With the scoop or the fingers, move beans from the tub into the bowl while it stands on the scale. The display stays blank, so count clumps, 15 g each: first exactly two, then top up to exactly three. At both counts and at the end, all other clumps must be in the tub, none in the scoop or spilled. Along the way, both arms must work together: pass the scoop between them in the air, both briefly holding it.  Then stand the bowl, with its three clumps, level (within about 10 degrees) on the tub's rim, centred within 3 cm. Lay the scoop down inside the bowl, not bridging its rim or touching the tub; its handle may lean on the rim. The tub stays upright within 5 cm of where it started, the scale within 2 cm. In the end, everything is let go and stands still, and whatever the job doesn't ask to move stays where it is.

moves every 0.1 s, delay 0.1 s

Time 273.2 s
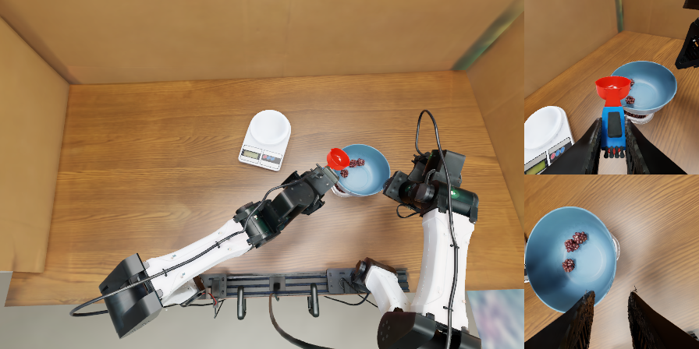C570 R587681303500592540587520455030 L537669310566545561564511423020

R502492501502499498500 L517503498493506497490
R502492500502499498500 L514502498494504498490
R502492501502499498500 L511502499494504498490
R502493501 L511501501494503498490
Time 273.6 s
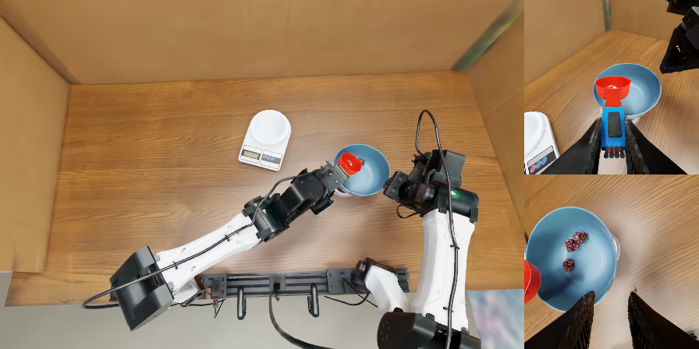C570 R587680303500591540587519456030 L542670309570547554559504419020

R501495501 L510502500495503498490
L509502501495503498490
L508502501495502499490
L509502501495502499490
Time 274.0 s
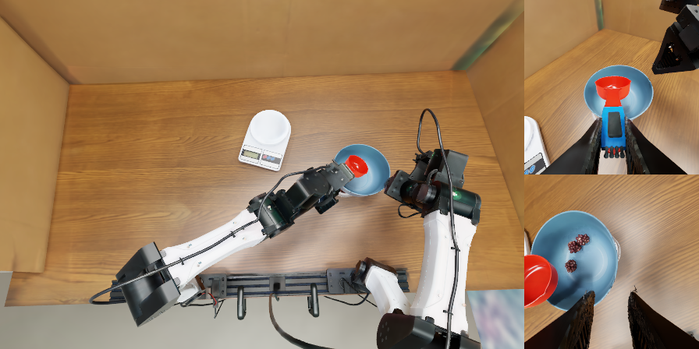C570 R587679303501591541588519456030 L546670309573549549555500417020

L506501502496501499490
L502502502
L500502502
L499502502
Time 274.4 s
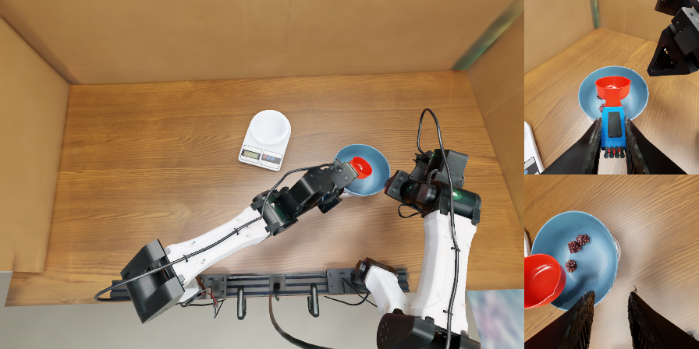C570 R587679303501591541588519456030 L547670308574549546554498416020

L499502503
L499502503
L499501502
hold
